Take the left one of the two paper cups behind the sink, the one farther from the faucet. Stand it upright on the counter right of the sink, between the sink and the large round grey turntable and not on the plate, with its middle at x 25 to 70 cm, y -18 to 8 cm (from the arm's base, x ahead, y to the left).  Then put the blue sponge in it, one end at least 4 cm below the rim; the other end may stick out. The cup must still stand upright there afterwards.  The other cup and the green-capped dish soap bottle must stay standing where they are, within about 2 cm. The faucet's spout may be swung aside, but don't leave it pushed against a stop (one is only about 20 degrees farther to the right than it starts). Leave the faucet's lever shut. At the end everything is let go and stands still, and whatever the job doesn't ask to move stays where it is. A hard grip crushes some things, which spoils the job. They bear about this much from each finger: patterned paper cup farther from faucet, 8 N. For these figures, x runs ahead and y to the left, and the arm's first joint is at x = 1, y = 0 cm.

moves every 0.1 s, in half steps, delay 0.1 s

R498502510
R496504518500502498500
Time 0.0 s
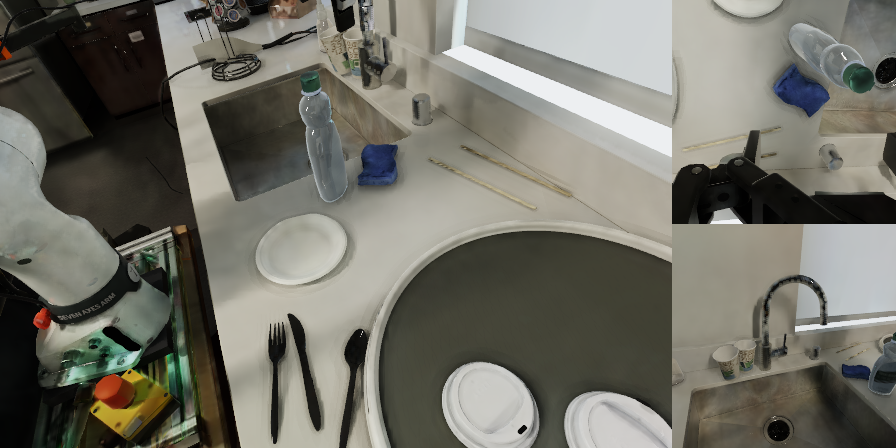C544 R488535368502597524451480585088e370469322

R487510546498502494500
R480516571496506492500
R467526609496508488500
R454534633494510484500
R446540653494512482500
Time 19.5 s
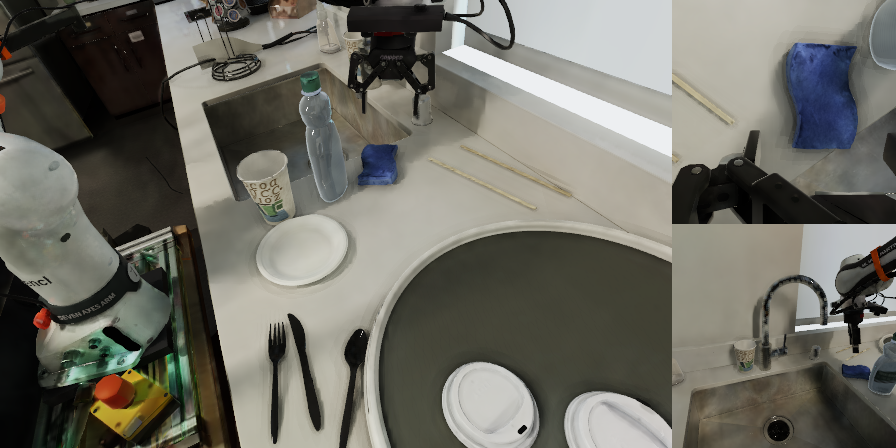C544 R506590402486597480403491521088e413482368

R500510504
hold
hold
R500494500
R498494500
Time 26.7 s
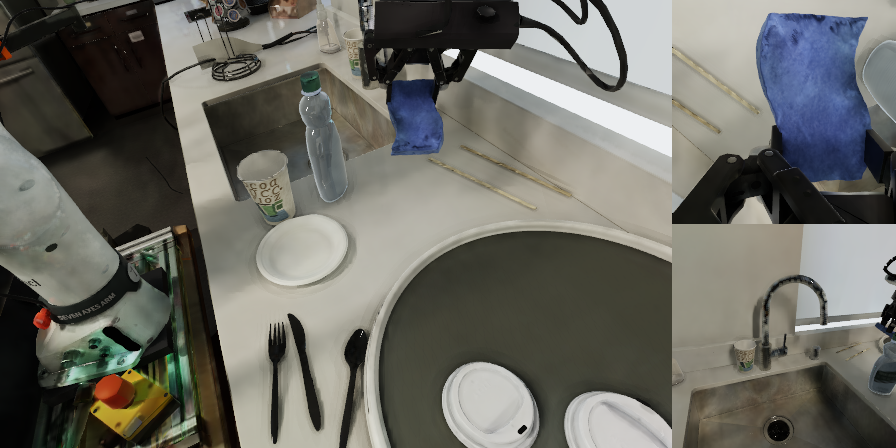C544 R510564370489593536401486506059e401471333

R325446447558488494490
R307460465554490493490
R297466472552490493490
R296474492560488492490
R300480512566486490490
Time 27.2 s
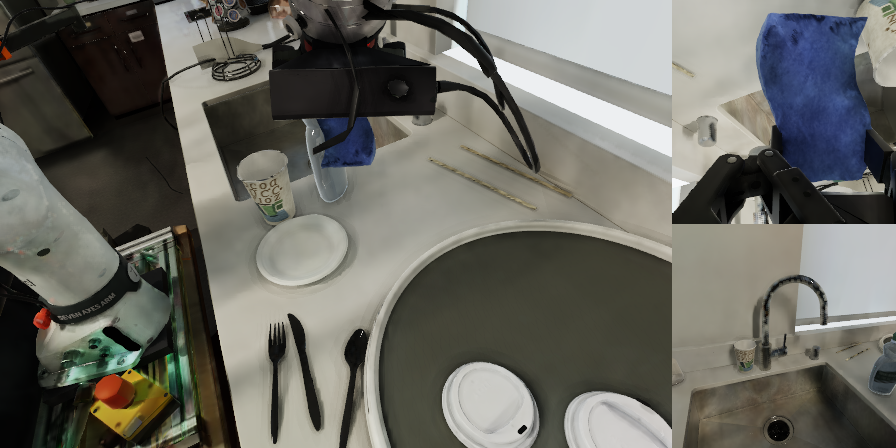C544 R481556360486575564401486495059e377473307

R319490545574486488490e337598373
R338494574578488488490e369600390
R370496582572490490490
R394498579560492492490
R426498560544496493490
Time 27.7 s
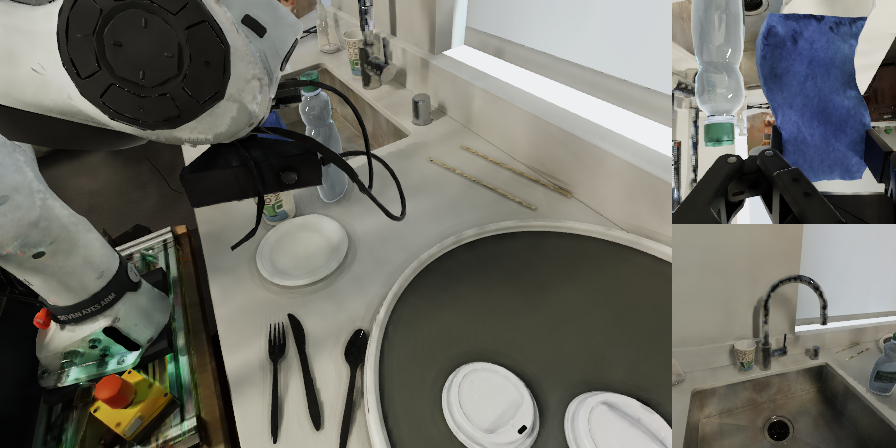C544 R453556368481542589402495481059e357484290

R453496545532498495490
R477494527518500496490
R494496516510502496490
R502498510504504498490
R504498506
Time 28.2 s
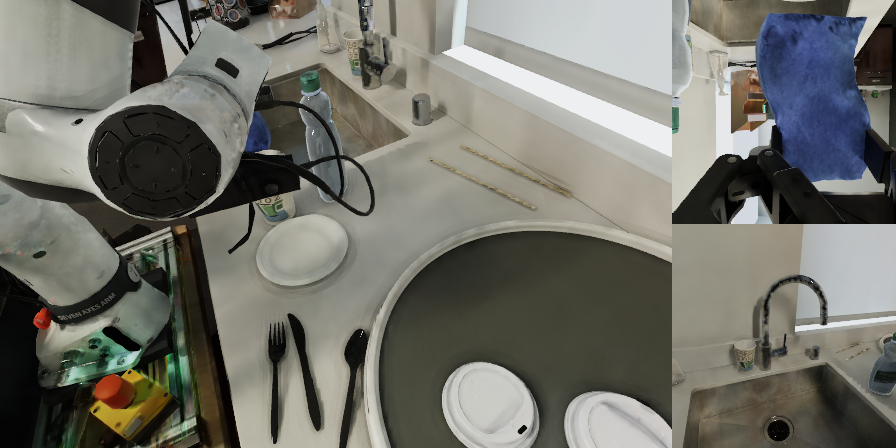C544 R447555373479530593403499478059e353489285

R506500506
R504500506
R506502504
R504502504
R504500502
hold
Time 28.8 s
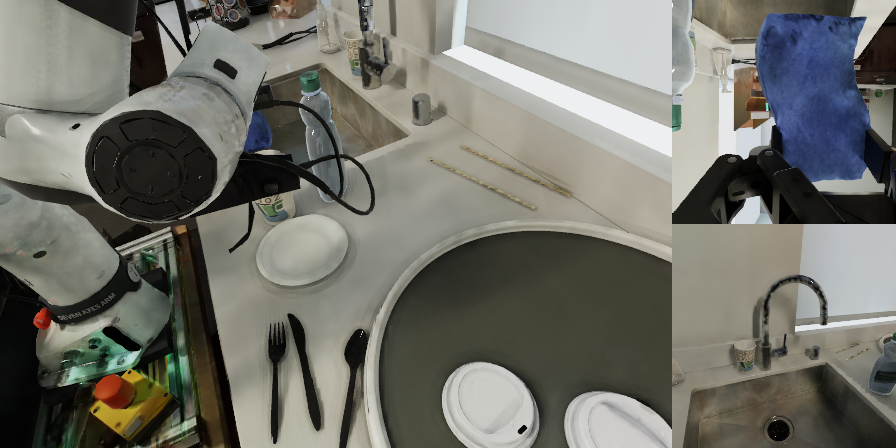C544 R447555374481529594402501479059e352490284

hold
hold
hold
hold
hold
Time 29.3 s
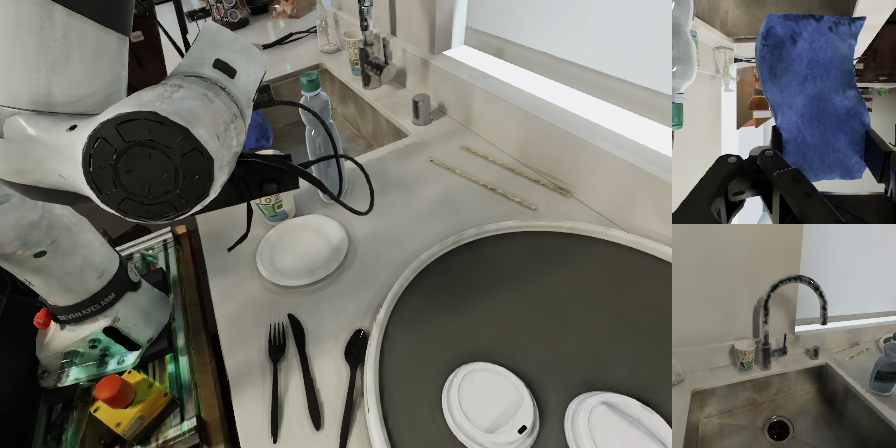C544 R447555374481529594402500480059e352491284

R500512500
R500522502
R500544502
R498566502
R498580500
R498588500498496496490
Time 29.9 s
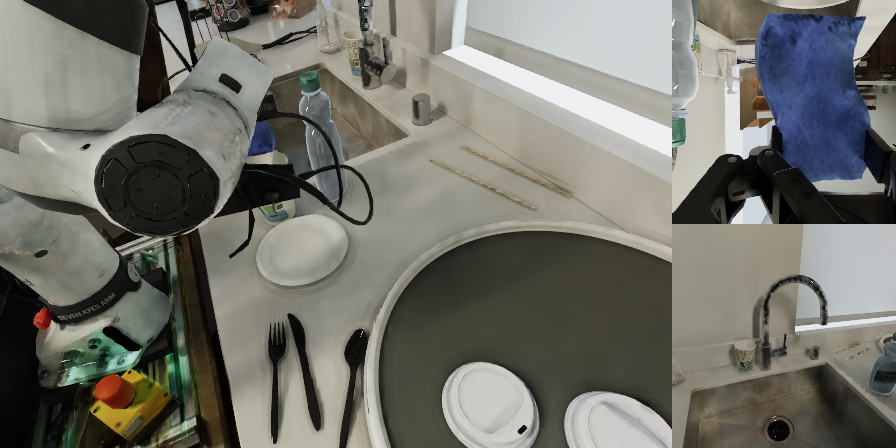C544 R448560374483528594402498482059e353491283

R500500500500500500490
R500500500
R500490500
R500490500
R500490500
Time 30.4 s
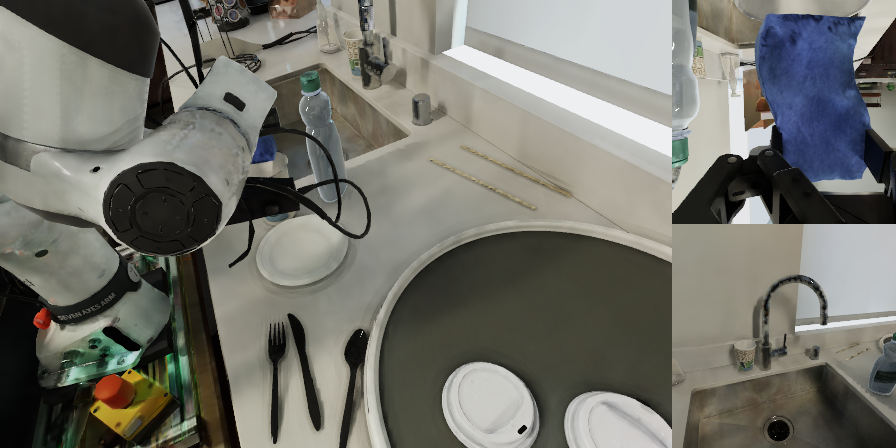C544 R448561374483528595401497484059e354490283

R506490500
R514490500
R512500500502498494490
R508512500502496494490
R504524502502496494490
R500532502502494492490
R498542506502494494490
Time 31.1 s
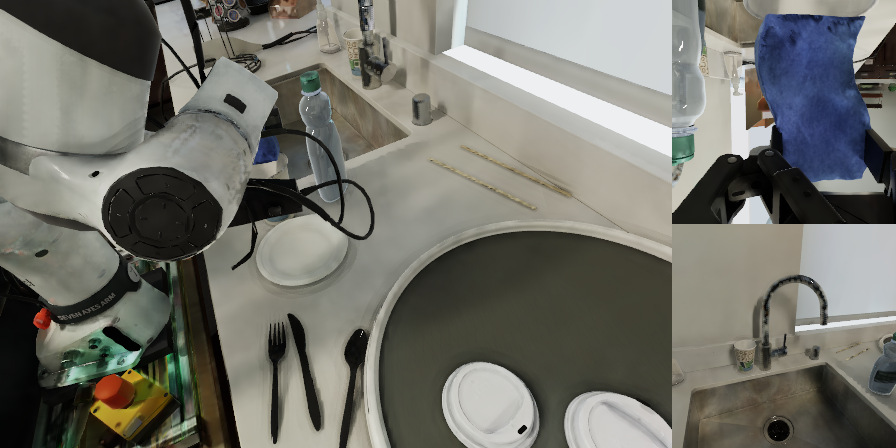C544 R449561373484527595401498484059e355490283

R500500500500500500490
R500500500
R502484502
R502484502
R502484502
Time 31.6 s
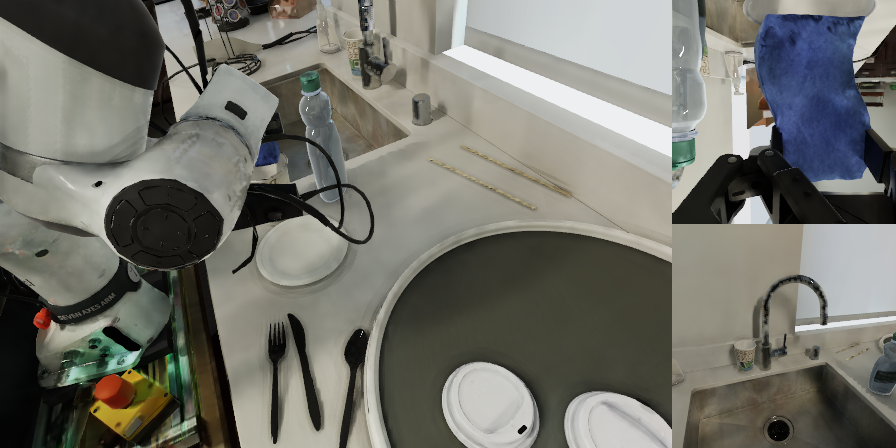C544 R449562373484527595401498484059e355490283

R502488500
R500490500
R500490500
R500490500
R500490498
R500492498
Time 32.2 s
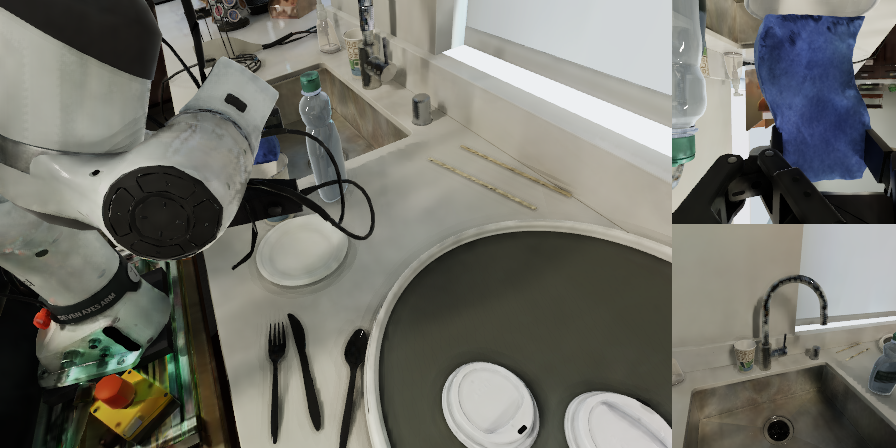C544 R449561373484528595401498484059e355490283

R500494498
R498496498
R498496498
R496498500
hold
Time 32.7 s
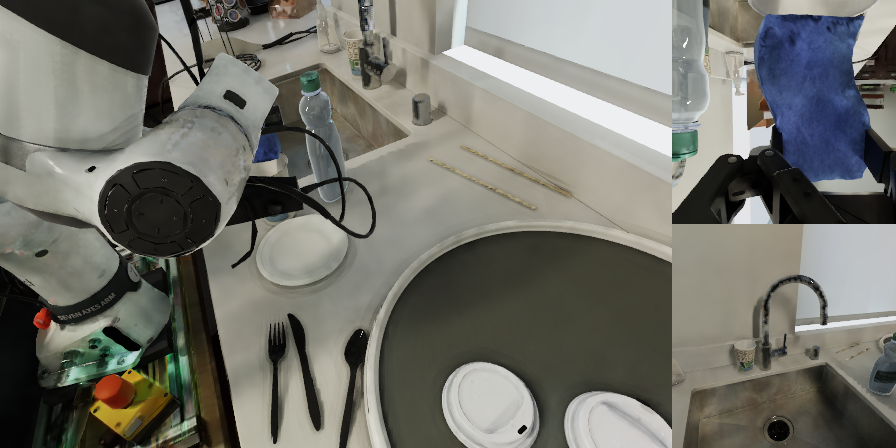C544 R449560373485528595401498485059e354490283

R496502500
R496504500
R498504500
R498504500
R498504500
R500506500e507478524
R500504500e513458546
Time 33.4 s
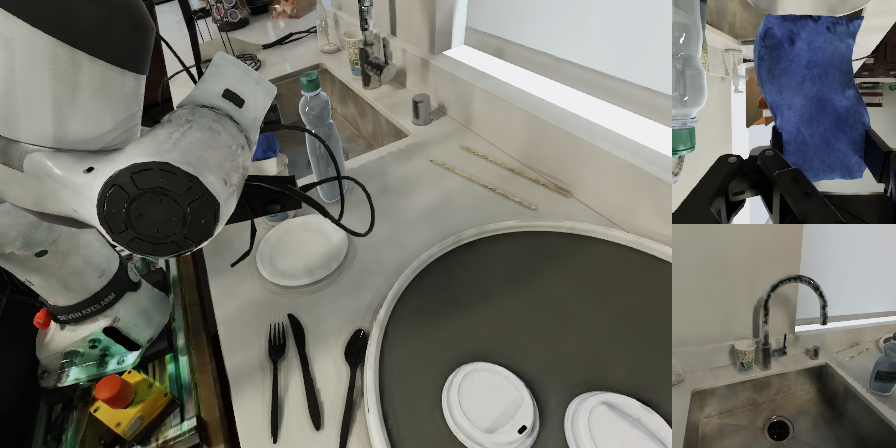C544 R449559373484526595401498484059e354489285

R500508498e518440571
R500514496e526430587
R502518496e533426595
R504514496e539430597
R506508498e539438595
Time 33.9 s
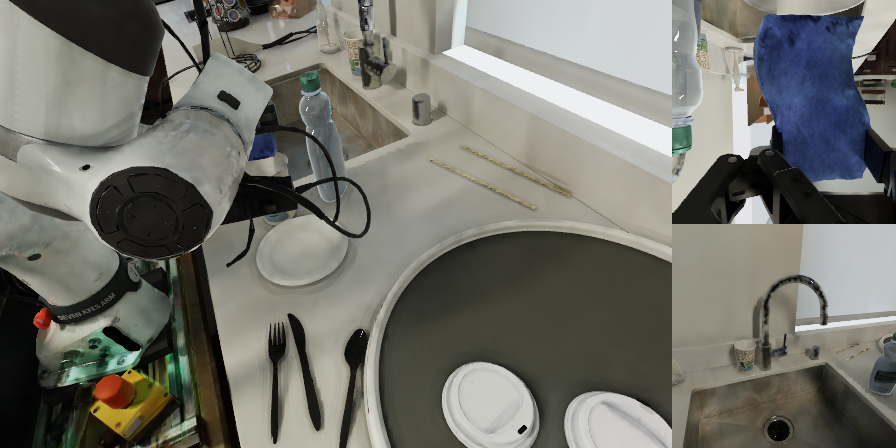C544 R448560373485527595401498485059e356482295

R508502498e532456575
R506498498
R504494498
R500488500
R498486502
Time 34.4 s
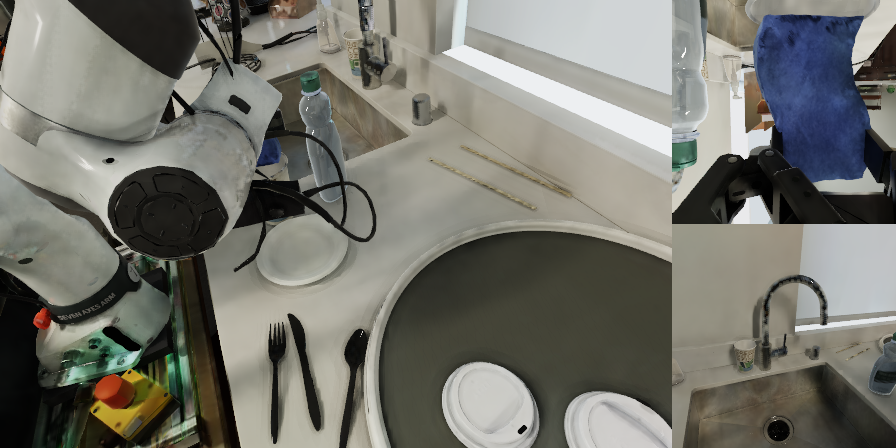C544 R449562373483528594401497484059e362475305

R496488502
R496492504
R496494504
R496496504
R494498504
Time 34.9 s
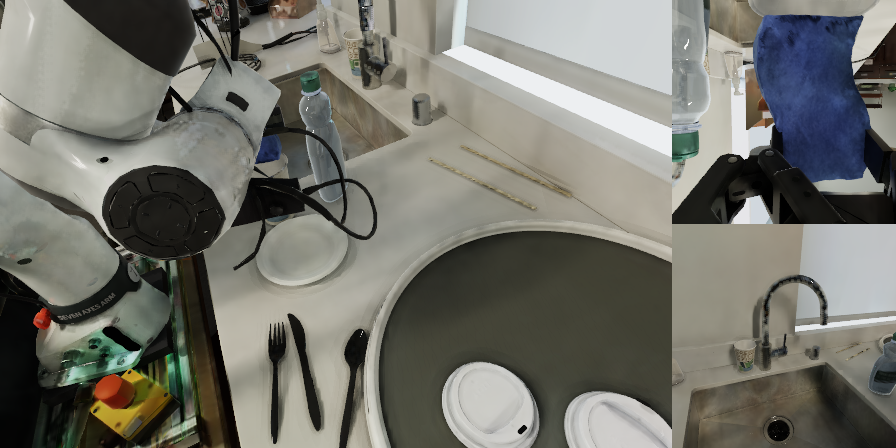C544 R450560373484527595401498484059e361475306

R496500504
R496502502
hold
hold
R502504500
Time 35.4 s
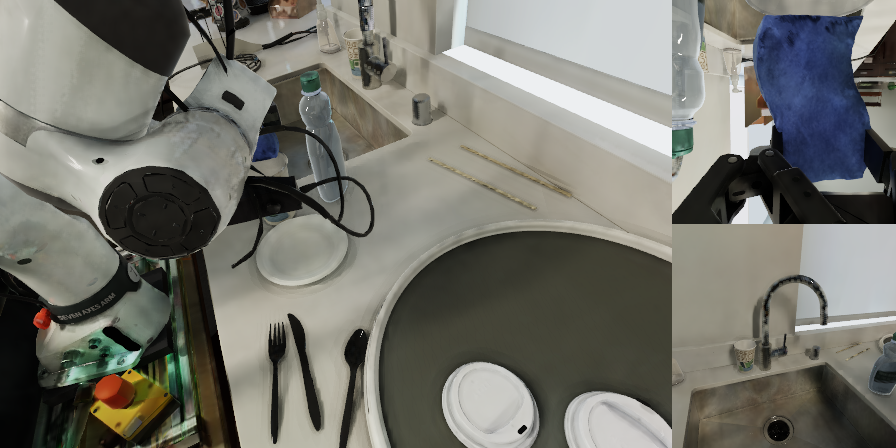C544 R449560373484527595401499484059e360475305

R504502500
R504502500
R504502500
R504502500
R504502500
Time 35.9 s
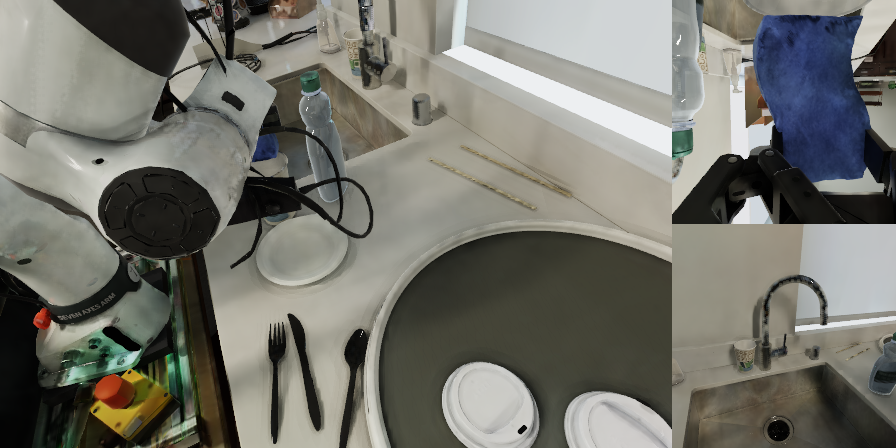C544 R449560373484527595401498484059e360475305

hold
hold
R500502502496496498490
R498502504494492496490
R496502512484484494490
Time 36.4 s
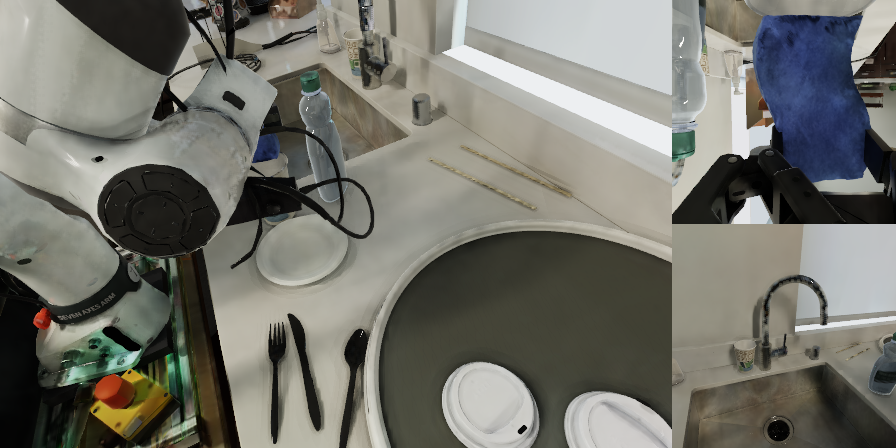C544 R449560373484528595401498484059e360475305

R494502516478476491490
R492504516470470489490
R492506516468466489490
R494508510472472491490
R494508506476476493490
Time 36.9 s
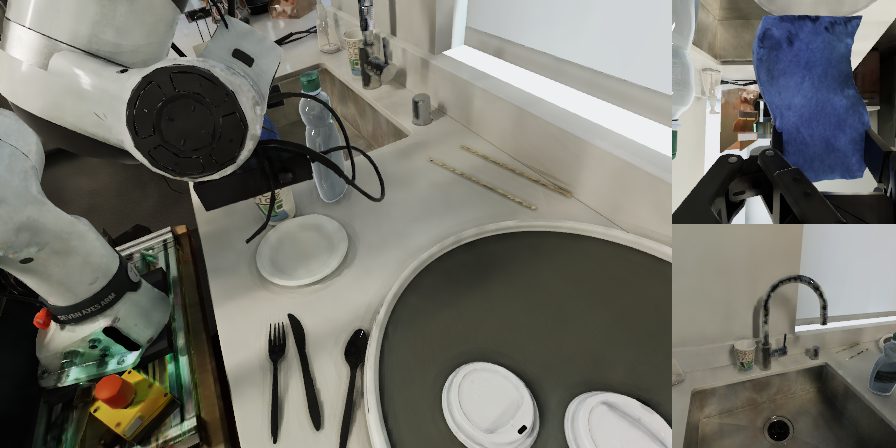C544 R448560378473541587405501470059e361475306

R496510498484484496490
R496512494490490498490
R498512490492492500490
R498512490494494500490
R498512490494494502490
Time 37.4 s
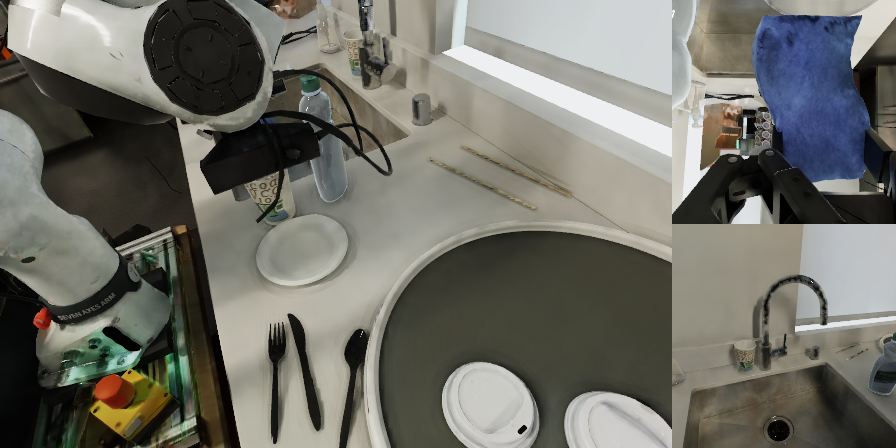C544 R448560379470546584406502466059e362474307

R498512492494494502490
R498510494496496502490
R498508496
R500504496
hold
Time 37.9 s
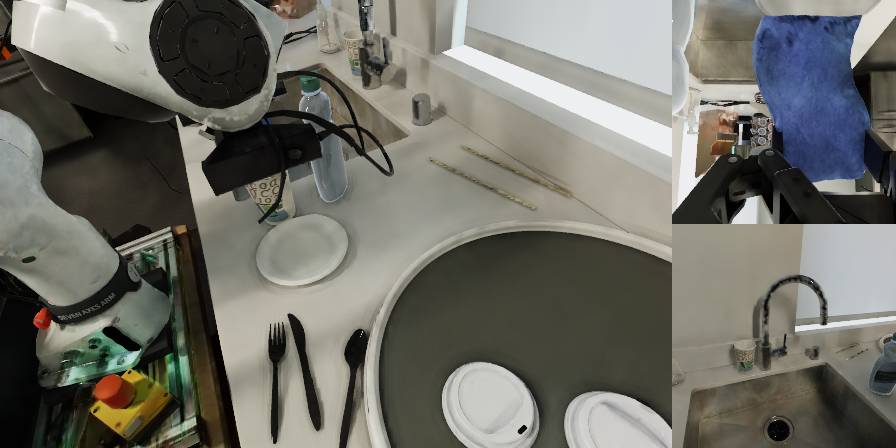C544 R447561378469548582407501464059e362474307

hold
hold
R496496500
R496496500
R496496500
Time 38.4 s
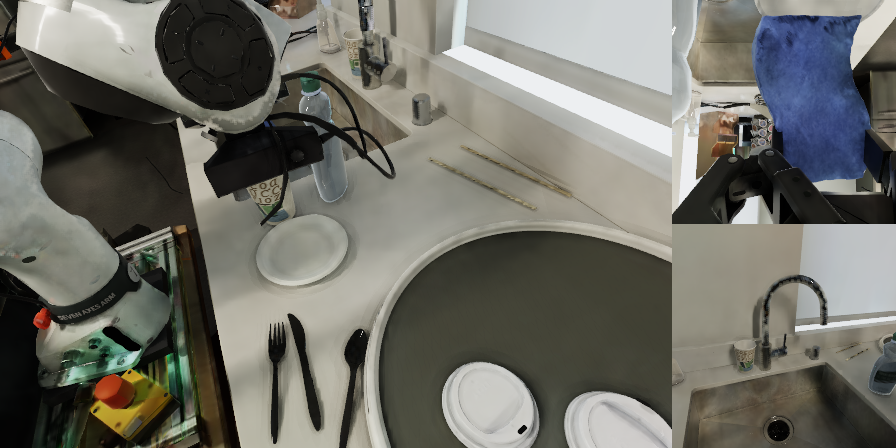C544 R448561378469548582407500464059e363474307

R494496500
R496496500
R496498500
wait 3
R498504500
R496508498
R494516496
R492522496
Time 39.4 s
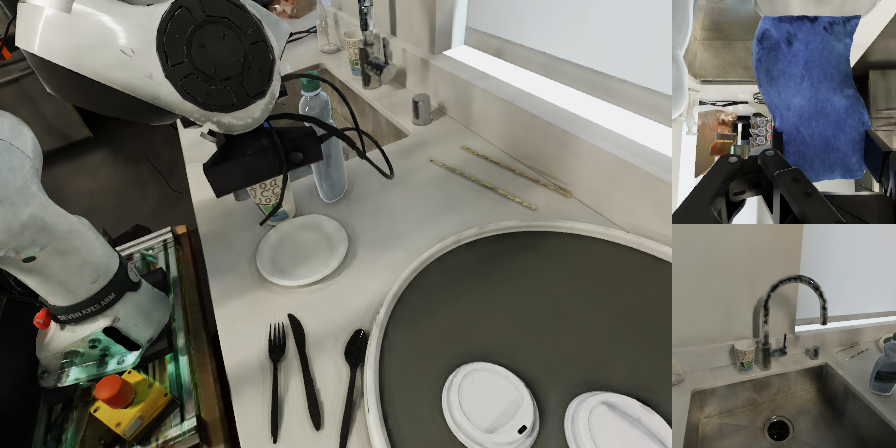C544 R447561377468548582407500464059e363474307

R492528496
R494532498502502500490
R496536498
R500538498502504500490
R502540498
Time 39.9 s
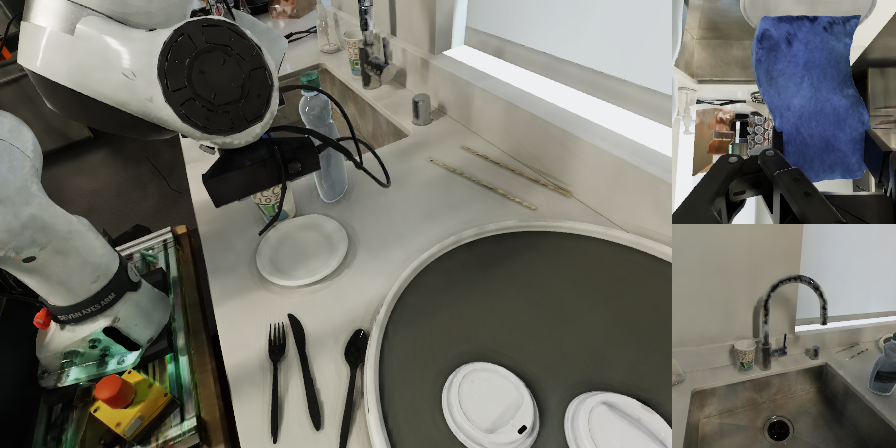C544 R445564376467546582407500463059e364474307

R506542500502504500490
R508546502
R512548502502506500490
R514550504502508500490
R516550506504508500490
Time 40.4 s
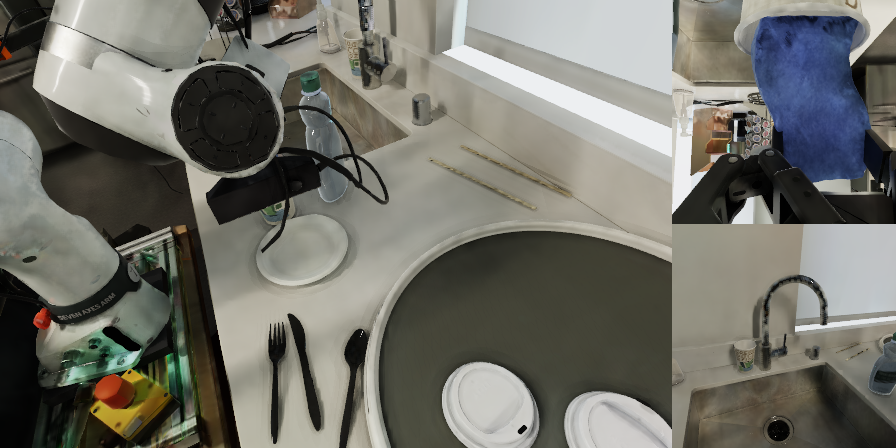C544 R445569375466545583407500463058e368472308

R516546508504510500490
R516542508504510500490
R516534508502508498490
R514526508500508498490
R514518510500508498490
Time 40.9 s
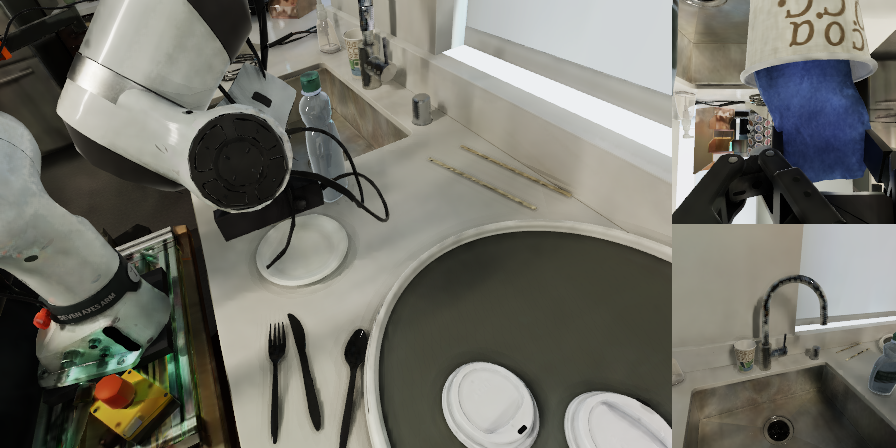C544 R445574375467543584407499463058e373471310

R516514510500508498490
R516514510500508498490
R514514510500508498490
R510512508500506498490
R504510506
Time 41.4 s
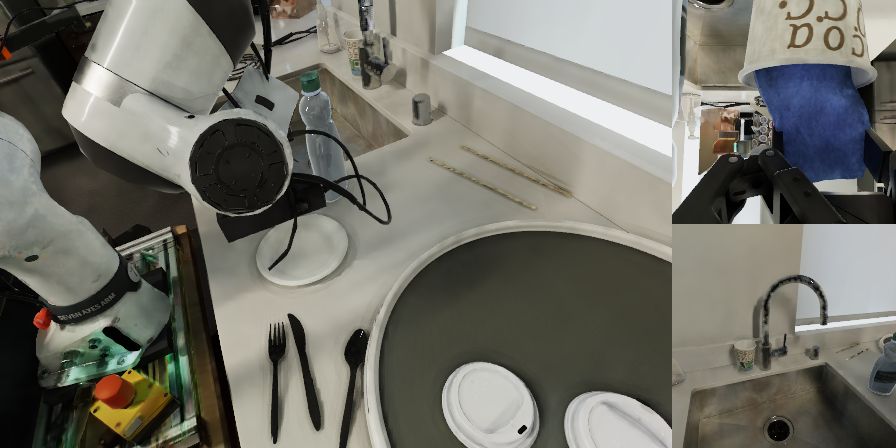C544 R446575375469543585406500466058e374471310

R502506504
hold
hold
hold
hold
R500498500500500500531
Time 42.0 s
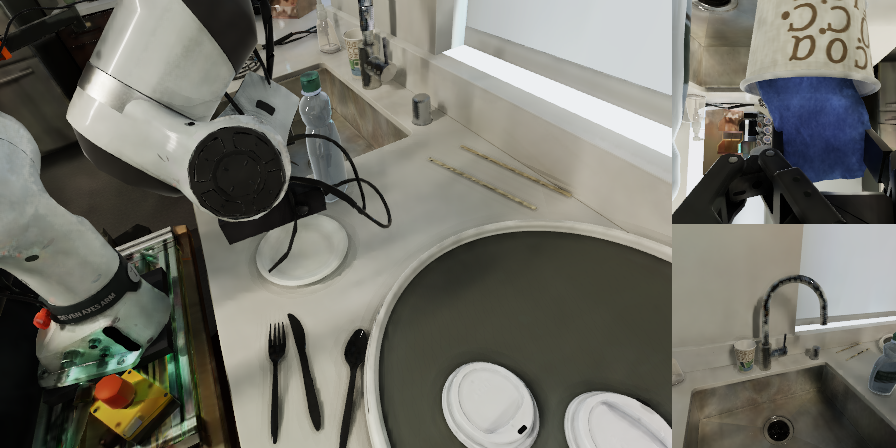C544 R447576376470543585406500467058e374471310

R500498500500500500531
R500498500500500500530
R500498498500500500520
R502492494496500498510
R504486488494500498500
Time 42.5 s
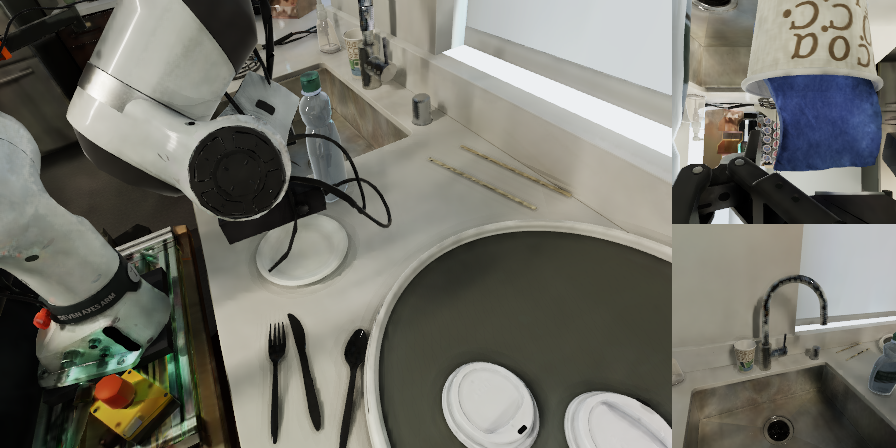C544 R447576376470543585406500467089e373471310

R511470468484500496500
R515454450476500493500
R522434425468500491500
R524416411466502489500
R521414409468502491500
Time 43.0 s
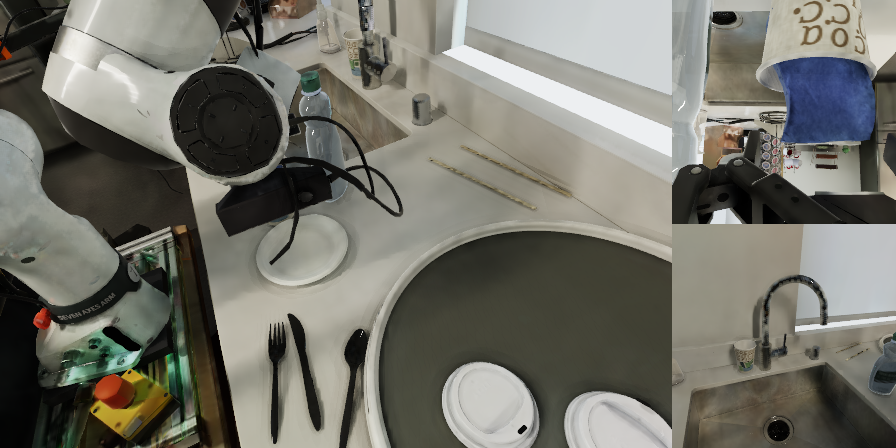C544 R451571369473555579406502466089e367472310

R512418414470500493500
R502440432476500497500
R493460448480498501500
R487480466486498506500
R485492476490498508500
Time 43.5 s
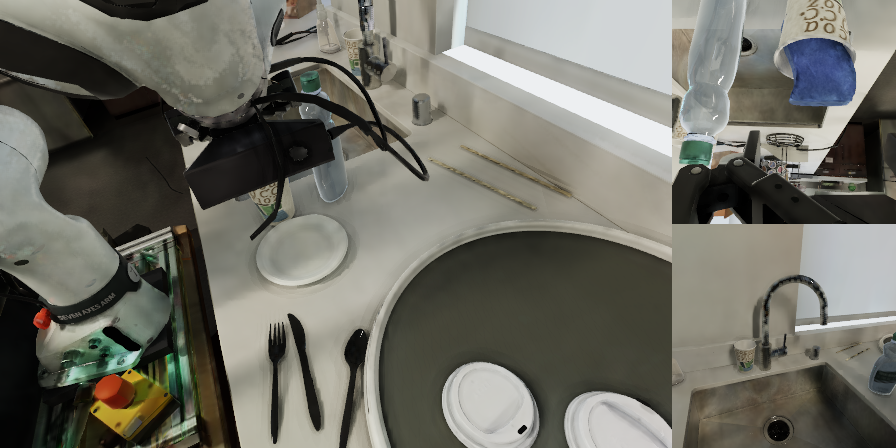C544 R456559359478565573405505468089e357475309

R483496480492498508500
R483498482494498508500
R483498482494498508500
R483498482494498508500
R486496484494498506500
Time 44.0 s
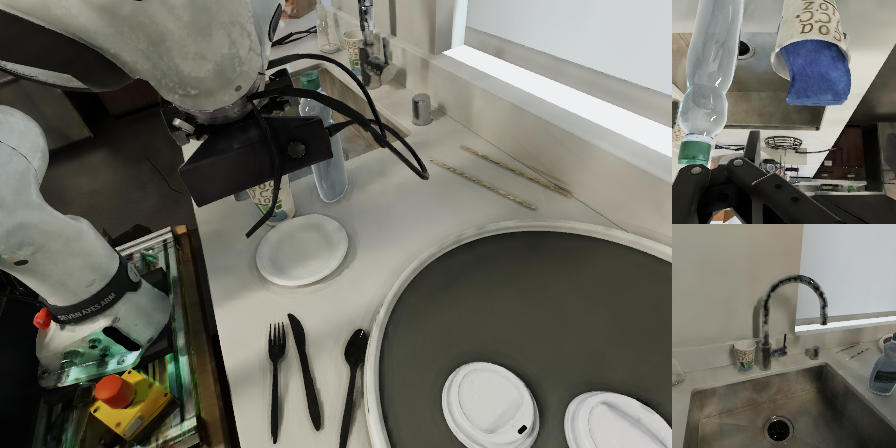C544 R455560358477566571406502467089e357475309

R492496490
R496496496
hold
hold
hold
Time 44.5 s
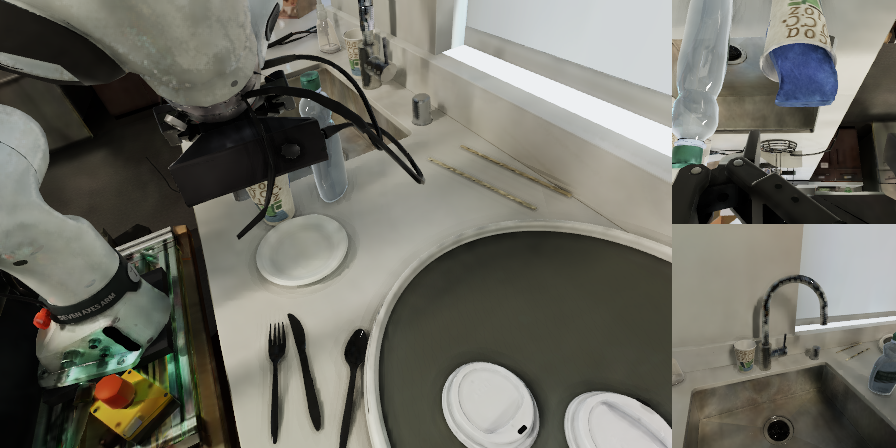C544 R454559357475567570406500467089e357475309

hold
hold
hold
hold
hold
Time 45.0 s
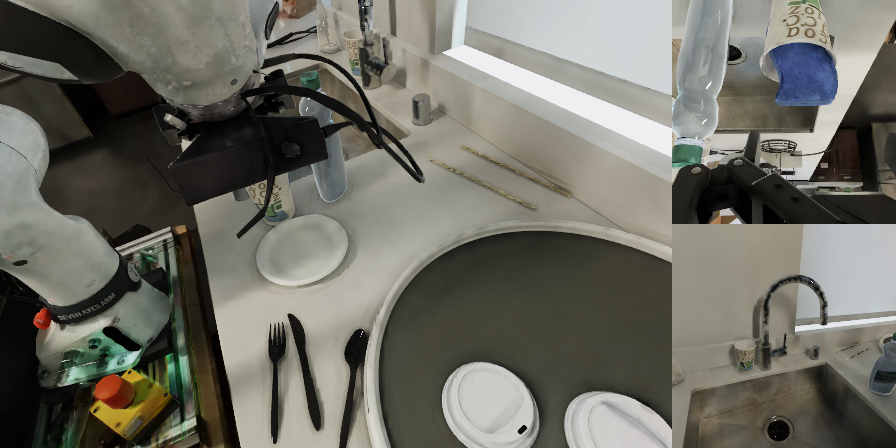C544 R454559357475567570406500467089e357475309

hold
hold
hold
hold
hold
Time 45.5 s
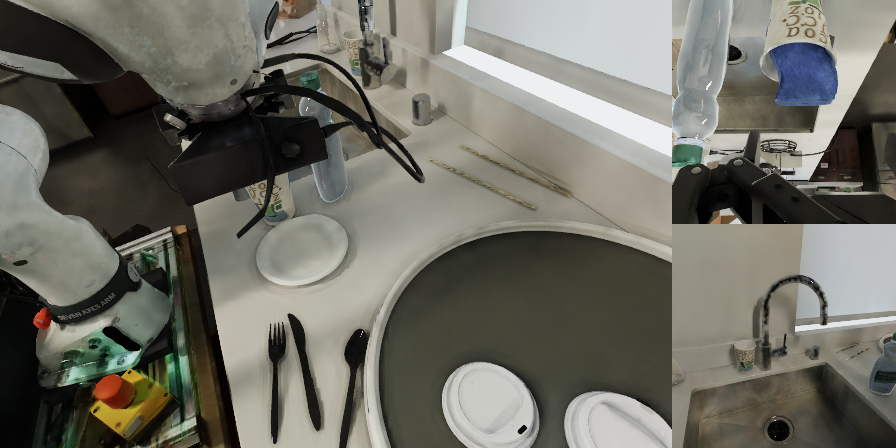C544 R454559357475567570406500467089e357475309

hold
hold
hold
hold
hold
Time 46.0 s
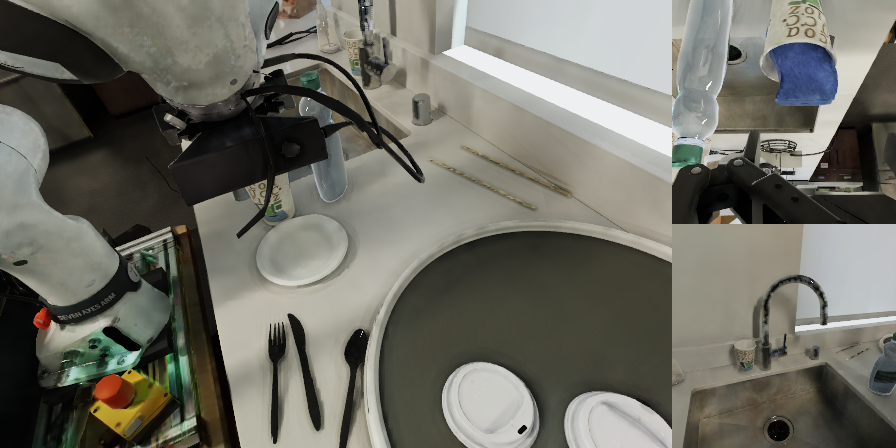C544 R454559357475567570406500467089e357475309

done
